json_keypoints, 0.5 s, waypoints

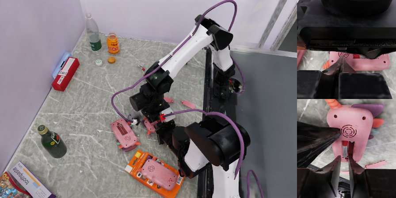R 243 -40 44, -5 6 -100, 70 -71 -8, 17. L 267 7 39, 67 -72 -21, -73 -68 0, 0. Camera 216 461 850, 10 -58 -81, -98 -19 1
{"right": {"points": [249.1, -47.3, 163.4, 230.6, -26.5, 45.2, 256.1, -52.6, 42.3]}, "left": {"points": [186.7, 93.1, 64.9, 259.2, 0.4, 39.3, 273.8, 14.1, 39.2]}}

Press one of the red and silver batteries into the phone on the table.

{"right": {"points": [240.2, -53.0, 163.6, 231.9, -25.8, 45.7, 256.2, -52.0, 43.4]}, "left": {"points": [186.2, 93.8, 64.0, 258.0, 1.4, 35.4, 272.7, 15.0, 35.3]}}
